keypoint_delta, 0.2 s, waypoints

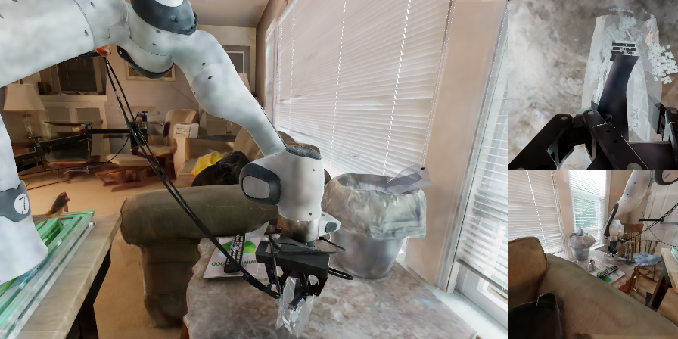R 99 428 477, 1 100 1, -94 1 35, 48. Camera 483, 0 25 97, 100 -2 0

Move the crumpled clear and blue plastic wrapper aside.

R452478471455500505539499493
